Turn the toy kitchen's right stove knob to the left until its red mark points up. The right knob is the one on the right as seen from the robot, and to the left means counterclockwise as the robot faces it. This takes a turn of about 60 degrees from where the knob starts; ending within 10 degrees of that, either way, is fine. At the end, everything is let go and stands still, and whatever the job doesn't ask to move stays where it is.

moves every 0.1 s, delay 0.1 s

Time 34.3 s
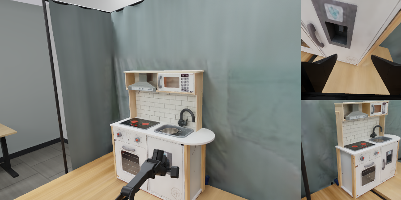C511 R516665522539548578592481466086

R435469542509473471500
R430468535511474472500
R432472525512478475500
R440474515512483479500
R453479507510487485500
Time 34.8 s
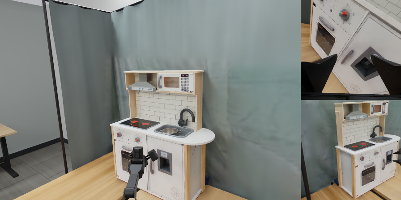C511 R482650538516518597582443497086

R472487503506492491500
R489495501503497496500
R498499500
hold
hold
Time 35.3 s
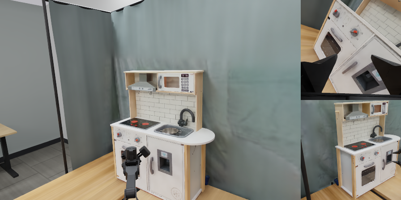C511 R474647539510512599577437499086

hold
hold
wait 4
R500499504501501499500
R499493516503501494500
R498485530506502488500
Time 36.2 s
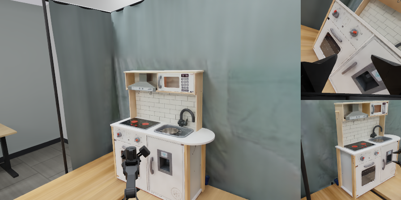C511 R474646541511509599576435497086

R495481541509504483500
R493481547511506480500
R492484548511507480500
R491489545510507481500
R492494538508508484500
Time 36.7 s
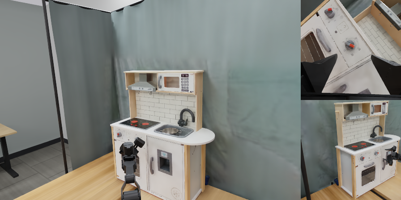C511 R470639561518489598552417481086

R493498528506507487500
R496500517504505492500
R498501507502502497500
hold
hold
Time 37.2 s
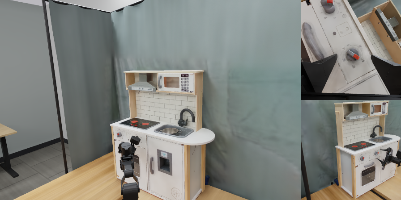C511 R467639572523479595537412471086

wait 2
R501500503500500500478
R502499504500500500478
R502500505500500500492
R502500504500500500509
R501501504
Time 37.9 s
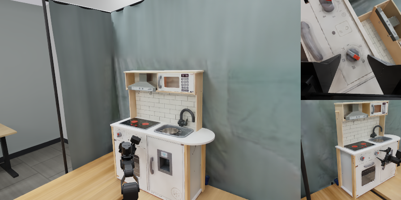C511 R468639573523479595537412471063

R502500504500500500489
R502500504500500500489
R501499505
R500498504
R501499505
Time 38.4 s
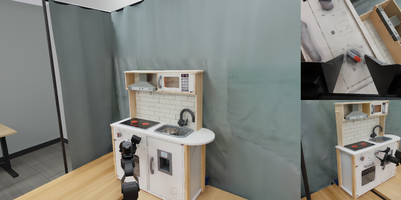C511 R469638575523478595537412471052

R501499504
R501500503500500500478
R501500501500500500478
R500501500499500500491
R501498500500500500494
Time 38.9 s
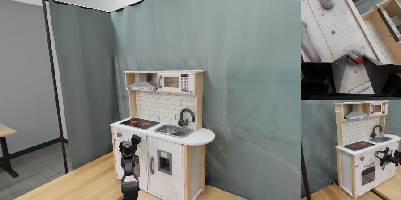C511 R469639577523479595537411472036

R501499500500500500494
R501498499501500500495
R501500500495501494505
R501499500490501487500
R501499500487501483500
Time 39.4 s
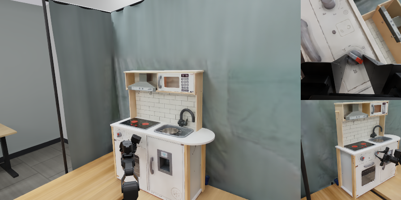C511 R469639577522484596530407478036

R500500500487501483500
R500499500487501483500
R500499500487501484500
R501499500488501484500
R501500500488501483500
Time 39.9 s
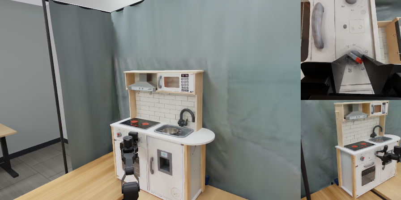C511 R468640577519500598501400500036

R501499499487501483500
R500499499487501483500
R500499499488501483500
R500500500487501483500
R500498499487501483500
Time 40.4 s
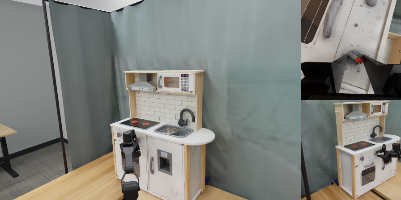C511 R468641577521515597475405520036

R500498499488501483500
R500499499493501490528
R500499499498501497528
R500499500500500500517
hold
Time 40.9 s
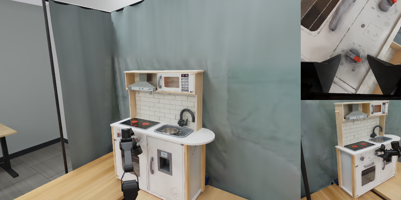C511 R469641577525522594459414531063

hold
hold
hold
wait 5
R497495487500499501500
R490487457498496502500
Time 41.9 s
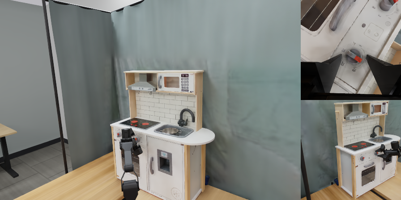C511 R469641575525523594459415532063

R486484434497493502500
R489488441498494502500
R496496472499497501500
R499501494
hold
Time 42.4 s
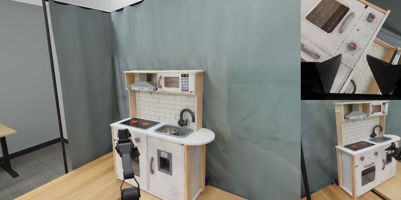C511 R464635555517526595459414531063

hold
hold
hold
hold
hold
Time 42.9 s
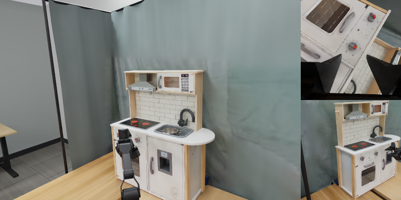C511 R464635555517526595459415531063

hold
hold
hold
hold
hold
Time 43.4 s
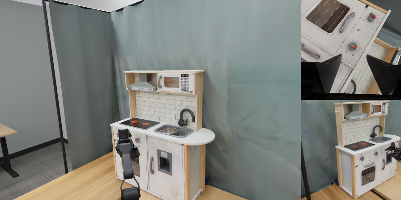C511 R464635555517526595459415531063

hold
hold
hold
hold
hold
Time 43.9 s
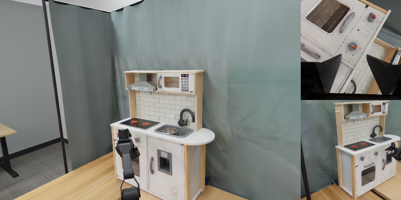C511 R464635555517526595459415531063

done
